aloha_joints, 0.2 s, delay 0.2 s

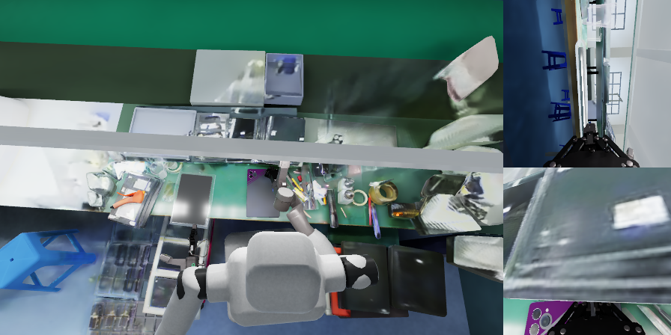R joints 0 6 -30 -101 42 30 -46, 471 -62 27, 76 9 -64, -12 -95 -28, 5. L joints 56 29 6 -92 -113 -5 -56, 220 325 13, 100 -8 0, 0 -1 100, 0. Camera 59 50 1258, 33 -1 -95, -8 -100 -2
[0.974, 0.498, 0.105, -1.607, -1.981, -0.080, -0.973, 0.00, -0.009, 0.105, -0.525, -1.763, 0.738, 0.531, -0.796, 0.07]

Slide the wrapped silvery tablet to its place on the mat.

[0.936, 0.485, 0.127, -1.628, -1.962, -0.103, -0.929, 0.01, -0.007, 0.107, -0.529, -1.762, 0.743, 0.529, -0.800, 0.05]
